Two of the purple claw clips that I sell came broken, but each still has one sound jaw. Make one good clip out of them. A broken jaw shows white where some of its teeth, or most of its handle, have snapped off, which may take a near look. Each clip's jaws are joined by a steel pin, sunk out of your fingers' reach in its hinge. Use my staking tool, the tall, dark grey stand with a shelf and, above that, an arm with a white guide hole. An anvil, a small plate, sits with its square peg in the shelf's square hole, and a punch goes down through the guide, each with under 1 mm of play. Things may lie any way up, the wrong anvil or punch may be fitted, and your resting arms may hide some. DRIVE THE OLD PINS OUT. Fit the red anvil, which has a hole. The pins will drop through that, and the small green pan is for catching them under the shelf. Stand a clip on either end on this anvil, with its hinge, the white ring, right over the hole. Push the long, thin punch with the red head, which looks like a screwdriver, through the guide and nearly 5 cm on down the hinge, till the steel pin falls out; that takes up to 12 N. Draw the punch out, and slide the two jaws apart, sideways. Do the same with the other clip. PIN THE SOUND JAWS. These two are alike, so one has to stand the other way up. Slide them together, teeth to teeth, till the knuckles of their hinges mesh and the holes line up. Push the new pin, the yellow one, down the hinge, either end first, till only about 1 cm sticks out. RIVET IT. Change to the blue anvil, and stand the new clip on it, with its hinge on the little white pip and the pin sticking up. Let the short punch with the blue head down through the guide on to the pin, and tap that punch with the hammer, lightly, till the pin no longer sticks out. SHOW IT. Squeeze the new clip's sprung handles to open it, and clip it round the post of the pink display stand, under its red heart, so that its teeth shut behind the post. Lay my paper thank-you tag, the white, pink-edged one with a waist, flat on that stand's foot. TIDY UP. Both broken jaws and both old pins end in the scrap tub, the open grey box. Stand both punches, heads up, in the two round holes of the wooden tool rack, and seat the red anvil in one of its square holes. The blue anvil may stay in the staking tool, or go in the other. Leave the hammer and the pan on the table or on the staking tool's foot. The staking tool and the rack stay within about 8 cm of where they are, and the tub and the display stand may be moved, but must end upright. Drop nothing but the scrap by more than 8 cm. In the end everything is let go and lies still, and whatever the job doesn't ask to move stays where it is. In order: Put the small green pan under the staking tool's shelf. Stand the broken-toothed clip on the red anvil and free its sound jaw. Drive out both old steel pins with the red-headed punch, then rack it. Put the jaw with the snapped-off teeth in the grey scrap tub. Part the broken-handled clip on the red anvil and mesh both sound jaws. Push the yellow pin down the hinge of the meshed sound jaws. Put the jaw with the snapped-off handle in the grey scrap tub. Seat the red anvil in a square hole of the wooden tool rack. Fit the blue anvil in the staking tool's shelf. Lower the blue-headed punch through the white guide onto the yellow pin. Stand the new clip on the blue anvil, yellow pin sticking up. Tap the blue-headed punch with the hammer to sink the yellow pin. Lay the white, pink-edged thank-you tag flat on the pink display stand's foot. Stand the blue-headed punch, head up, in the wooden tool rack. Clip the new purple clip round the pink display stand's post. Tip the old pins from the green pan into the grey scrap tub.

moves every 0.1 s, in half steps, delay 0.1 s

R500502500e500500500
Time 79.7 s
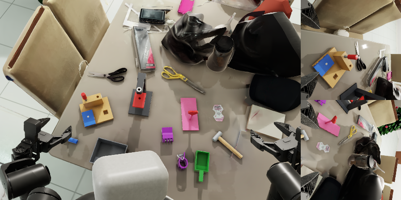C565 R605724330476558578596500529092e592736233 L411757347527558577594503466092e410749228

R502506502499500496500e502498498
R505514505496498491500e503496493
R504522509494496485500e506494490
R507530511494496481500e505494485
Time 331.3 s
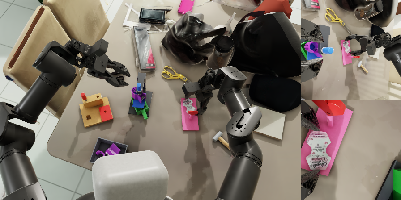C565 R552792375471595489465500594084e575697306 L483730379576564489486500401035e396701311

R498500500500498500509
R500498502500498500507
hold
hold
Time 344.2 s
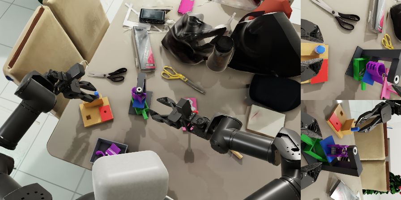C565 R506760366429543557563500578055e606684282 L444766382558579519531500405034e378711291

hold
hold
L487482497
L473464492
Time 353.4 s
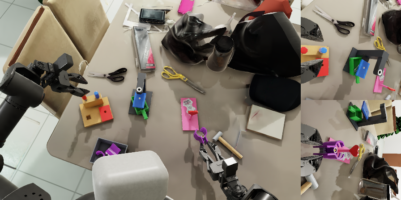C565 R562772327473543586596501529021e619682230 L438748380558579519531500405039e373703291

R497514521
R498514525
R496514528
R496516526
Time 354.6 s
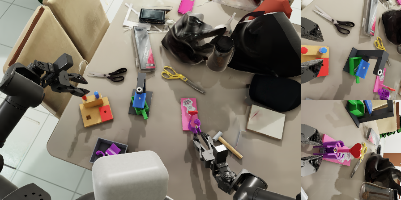C565 R558782341474544586596502529021e618692246 L438748380558579519531500405039e373703291

R496502526
R494502528
R495500524
R495500524
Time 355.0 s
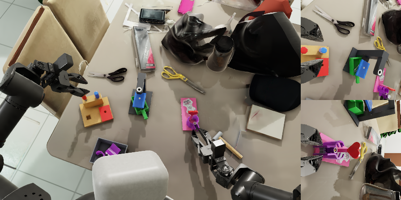C565 R556782345474544586596502529021e618693249 L438748380558579519531500405039e373703291

R494502528
R495500524
R499502515
R502506508
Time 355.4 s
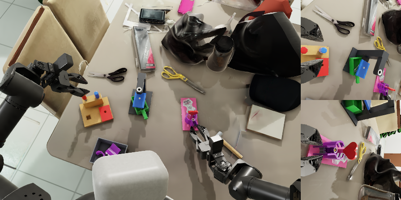C565 R555782349473544586596502529021e617694252 L438748380558579519531500405039e373703291

R501502506
R503500503
R504500501500502500516
R502500502500502500516
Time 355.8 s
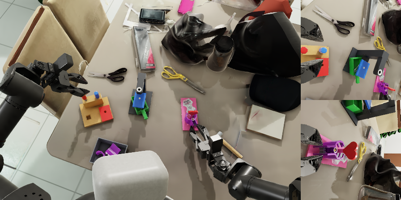C565 R555783350474544586596502529022e617695253 L438748380558579519531500405039e373703291

R502500502500500500513
R500502500500500500505
hold
hold
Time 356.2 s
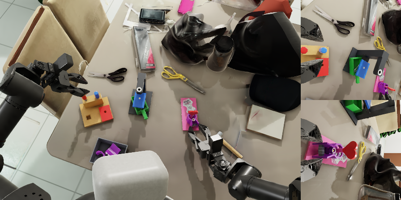C565 R555783350474544586596502528035e617695253 L438748380558579519531500405039e373703291

hold
R502500500500500500519
R500500500500500500519
R500500500500500500514
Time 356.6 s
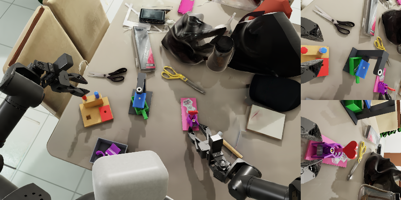C565 R555783350474544586596502528044e617695253 L438748380558579519531500405039e373703291

R500500500500500500505
hold
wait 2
R504496489
R505490478
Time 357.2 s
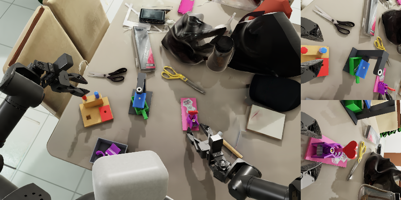C565 R556782349474544586596501528053e617694252 L438748380558579519531500405039e373703291

R502492481
R502494481
R503490477
R502494481
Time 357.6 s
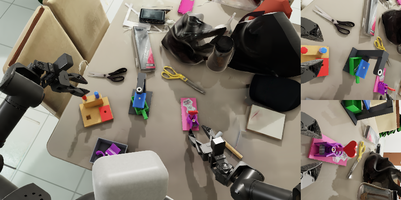C565 R557780346474544586596501528053e618692249 L438748380558579519531500405039e373703291

R499488486500500500488
R500480484500498500488
R502474483500500500490
R501472487
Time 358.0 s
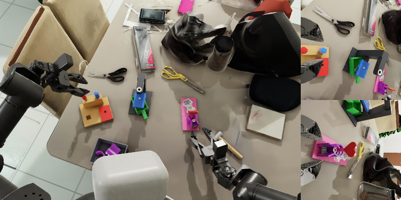C565 R558778343474544586596501528044e619690245 L438748380558579519531500405039e373703291

R499474488
R501470494
R499468496
R498464498
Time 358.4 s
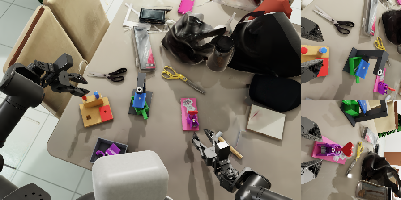C565 R558772340475544586596501528041e619686239 L438748380558579519531500405039e373703291

R498468498
R496470499
R496480501
R496490501
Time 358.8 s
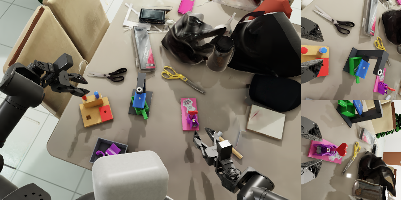C565 R558768340475544586596501528041e620684235 L438748380558579519531500405039e373703291

hold
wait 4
R495502503e499502504
R480504513501500504500e499512523
R459510526499498506500e499522548
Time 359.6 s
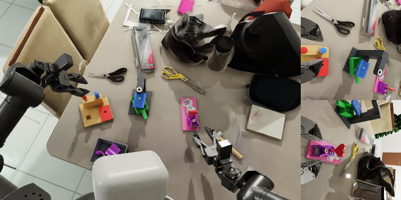C565 R557767341474544586596502528041e619685237 L438748380558579519531500405039e373703291

R440516534499498506500e493532569
R423516542500498508500e488538591
R407516544500496508500e477538608
R397518544501496504500e466536619
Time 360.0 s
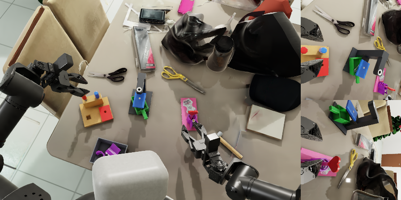C565 R541770349470542586595508529041e616692255 L438748380558579519531500405039e373703291

R390518540500496502500e452532624
R389516534500494500500e442522622
R392514529499492496500e432512616
R399512525501492494500e424504608
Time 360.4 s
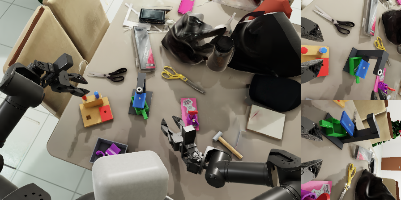C565 R521773356468542585595509531041e607697276 L438748380558579519531500405039e373703291

R410506521503494493500e421498596
R423506514504494491500e426496579
R439504510504496491500e436494560
R457502508505498493500e448494543
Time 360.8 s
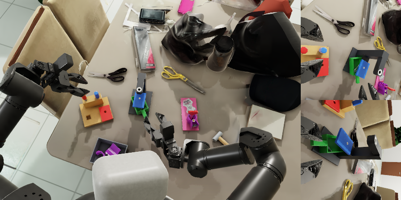C565 R503774359467543584594504535041e593696294 L438748380558579519531500405039e373703291

R475500506503498495500e469494526
R493502504e488496509
R503502503
R503502503
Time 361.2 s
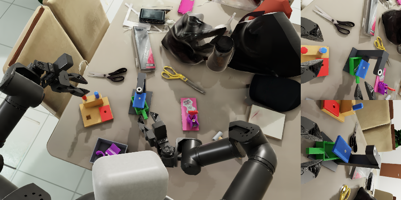C565 R498774360467542584593501536041e586696300 L438748380558579519531500405039e373703291

hold
hold
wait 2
R499510504
R496522509
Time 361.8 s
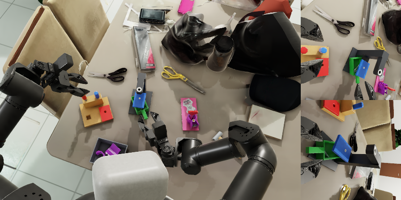C565 R498774361467542584593500536041e586696300 L438748380558579519531500405039e373703291

R494528510
R492528510
R492526510
R493522506
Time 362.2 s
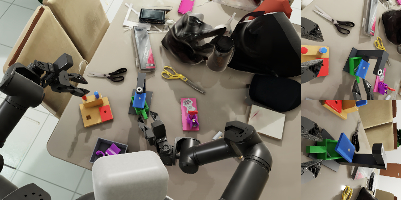C565 R498779363467542584593500536041e584699300 L438748380558579519531500405039e373703291

R495514505
R497512503
R497506503500500500460
R496504499500500500460
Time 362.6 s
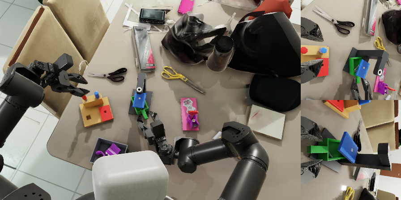C565 R497782364467542585593500536037e582701300 L438748380558579519531500405039e373703291

R498500498500500502469
R500500498500500500485
R500500500500500500485
R500500500500500500485
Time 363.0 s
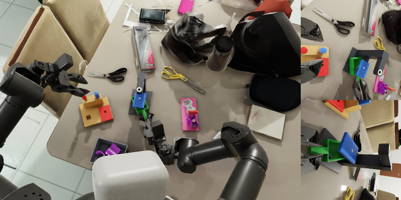C565 R497782364467542585593500536016e582701300 L438748380558579519531500405039e373703291

R501494496
R501486494
R505486485
R505488478
R508494473
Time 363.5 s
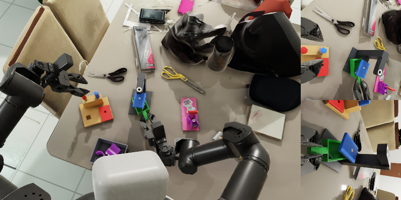C565 R498781361468543585593500536016e584701300 L438748380558579519531500405039e373703291

R506492474
R508492472
R506492472
R506492474
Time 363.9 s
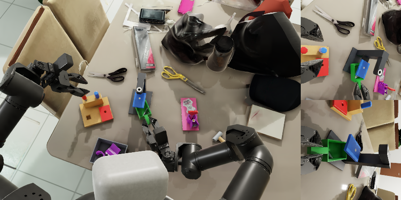C565 R501781356468543585593499536016e586700298 L438748380558579519531500405039e373703291

R505494478
R505494478
R506494474
R506494472
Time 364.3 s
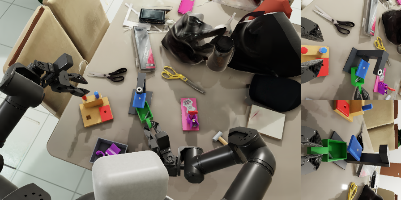C565 R502780351468542585593499536016e588700297 L438748380558579519531500405039e373703291

R508494472
R508494472
R508494472
R505494470
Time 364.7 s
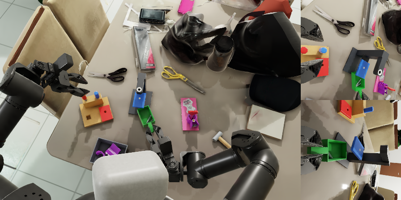C565 R505779346468542585593499536016e590700295 L438748380558579519531500405039e373703291

R505494476
R503490479
R505482478
R505478478
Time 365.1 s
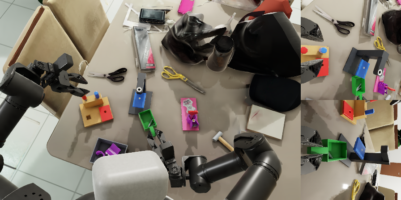C565 R506779341468543585593500536016e592700293 L438748380558579519531500405039e373703291

R505478478
R503484485
R500490490
R502494489
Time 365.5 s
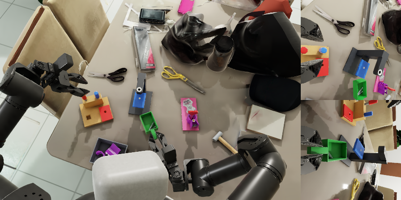C565 R508776338468543585593500536016e595699292 L438748380558579519531500405039e373703291

R502494489
R502496489
R500496490
R500498490
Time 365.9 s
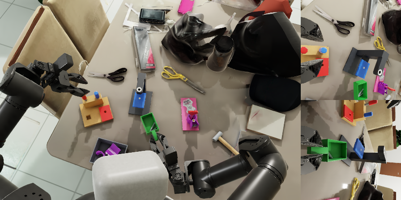C565 R508775336468542585593500536016e596699291 L438748380558579519531500405039e373703291

R500498490
R500496490e511504487
R498496492e511504487
R496494493
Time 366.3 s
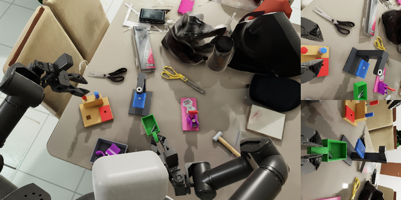C565 R509776334468543585593499536016e597699290 L438748380558579519531500405039e373703291

R496494493
R498494492
R500496492
R500496492
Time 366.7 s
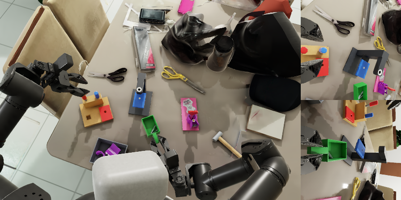C565 R509775333468542585593500536016e597700289 L438748380558579519531500405039e373703291

R500498492
R498496492
R498496492
R497496495e510502490
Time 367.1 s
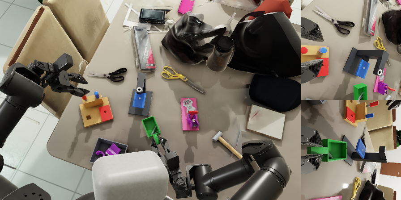C565 R510776332468542585593500536016e598700288 L438748380558579519531500405039e373703291

R497496497e508502490
R496494499
R494494501
R494494501
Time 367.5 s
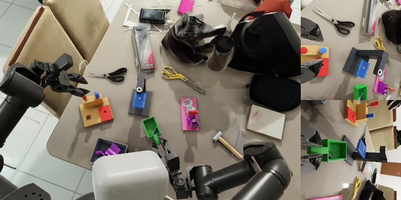C565 R510776331468543585593499536016e599701287 L438748380558579519531500405039e373703291

R496496501
R498496498
hold
hold
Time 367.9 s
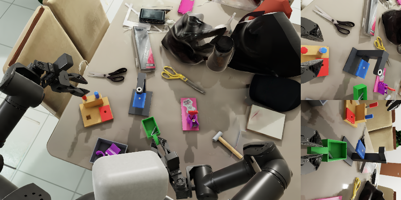C565 R509775331467542585593500536016e599700287 L438748380558579519531500405039e373703291

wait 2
R493494504502496502490e500496502
R470478511509484502490e499492504
R443456519521472501490e496486511
R421436522531460501490e491482516
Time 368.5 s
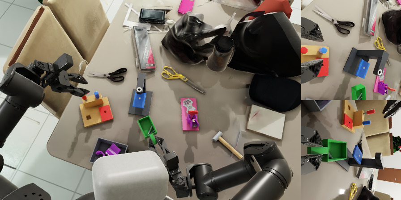C565 R504772332460538583590500544016e599699287 L438748380558579519531500405039e373703291

R403426516536448498490e490474521
R399426505543442492490e489470523
R402430494546438487490e487466524
R412446481547436481490e487462524
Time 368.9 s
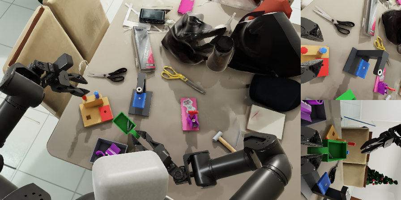C565 R483757332429518568565481574016e597694291 L438748380558579519531500405039e373703291

R428466480550438474490e486460522
R447488481548440468490e486460522
R467504491545448465490e488460517
R485516506543458463490e487460515
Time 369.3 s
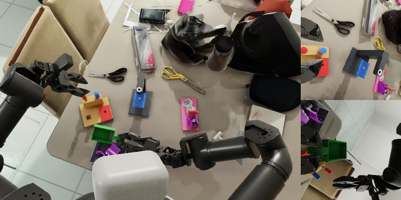C565 R469753325407518533518445582016e594686295 L438748380558579519531500405039e373703291

R497522515539466464490e489464513
R505520523532474468490e492470510
R510514526523482476490e493476506
R507506521513492487490e495484503
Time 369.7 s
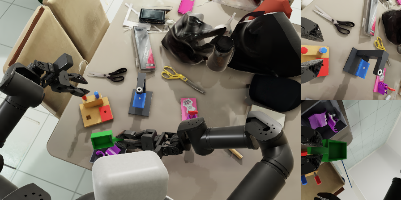C565 R468758326408535516483426565016e592680298 L438748380558579519531500405039e373703291

R503502514505498495490e498494502
R501498506
R501498504
R501500504
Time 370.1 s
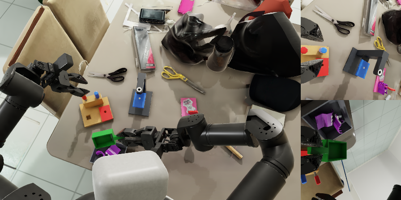C565 R469759328409539515478424562016e592679298 L438748380558579519531500405039e373703291

R501500504
R501498504
R501500504
hold
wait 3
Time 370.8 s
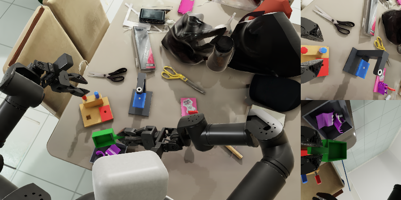C565 R469759328409539515478424562016e592679298 L438748380558579519531500405039e373703291

R499504496513498501490
R499508494525496502490
R497514486527494500490
R496516484527494500490
R496514484527494502490
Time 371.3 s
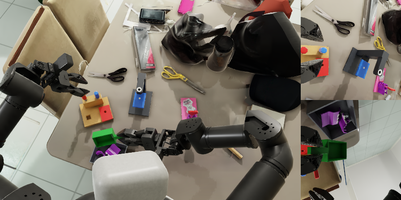C565 R469760329408534521478413544016e591680298 L438748380558579519531500405039e373703291

R498514484527494502490
R499514486527494500490
R498514484527494500490
R496510484527492502490
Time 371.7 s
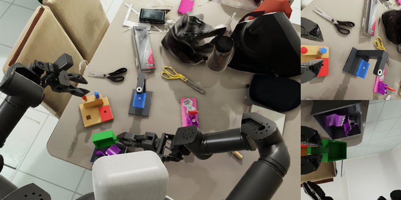C565 R469762327407528524477405523016e591683299 L438748380558579519531500405039e373703291

R498506484525492502490
R499504488527494500490
R499502486527494500490
R496500482527492502490
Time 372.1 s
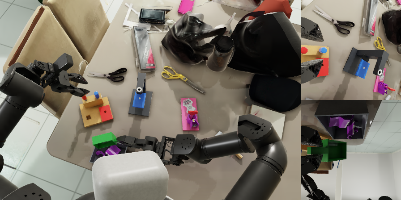C565 R469763326406522525477403502016e590685299 L438748380558579519531500405039e373703291

R498502484527492502490
R498504484527492500490
R499504488527494500490
R499500488529492502490
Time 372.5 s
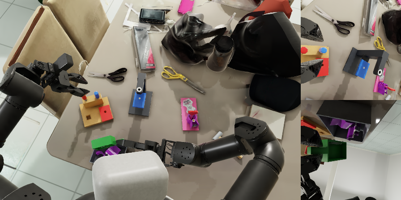C565 R468762324404517524479404483016e589687300 L438748380558579519531500405039e373703291

R501502485531490501490
R501502487533492501490
R501502487533492501490
R501502487531490501490
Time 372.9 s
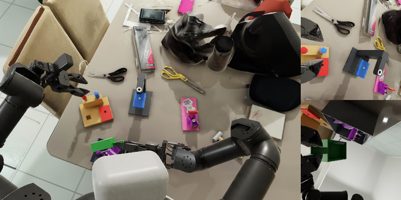C565 R468762321403510520482412456016e587690301 L438748380558579519531500405039e373703291

R502502491529492502490
R501502494518494500490
R501504496506498499490
hold
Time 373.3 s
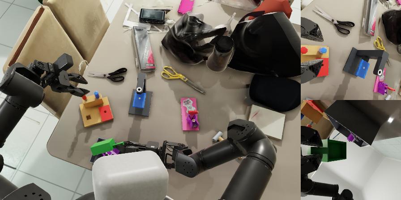C565 R468762320402507517485419444016e585692301 L438748380558579519531500405039e373703291

hold
hold
R499488504487504499490
R499478506475508500490
